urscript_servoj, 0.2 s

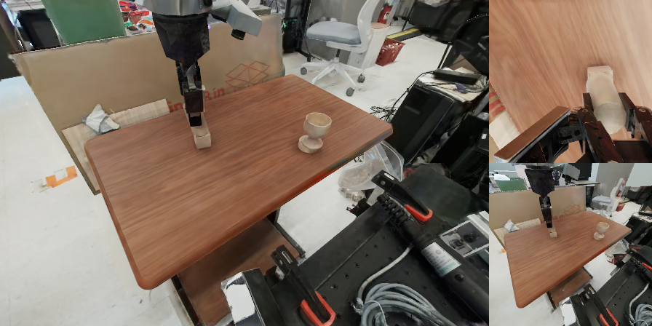R joints 6 30 7 -109 -8 141 -53, 619 139 71, 2 -1 -100, -95 32 -2, 31. Camera 259 280 318, 58 -42 -70, -56 -83 3
servoj([0.1080, 0.5308, 0.1171, -1.9094, -0.1325, 2.4668, -0.9281])
rq_move(164)

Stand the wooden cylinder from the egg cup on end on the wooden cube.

rq_move(86)
